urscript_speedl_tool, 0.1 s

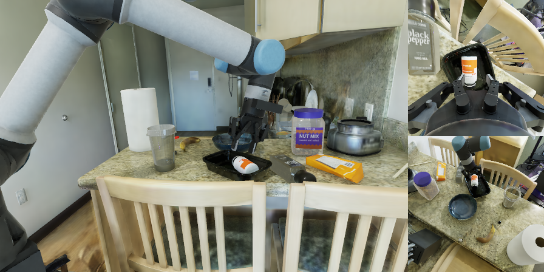R 114 238 713, -28 95 -10, -90 -30 -33, 55. Camera 331, -2 26 97, 100 6 0

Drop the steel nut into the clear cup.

speedl(in_tool([-0.004, 0.055, -0.025, 0.00, 0.00, 0.00]), a=5)
rq_move(89)
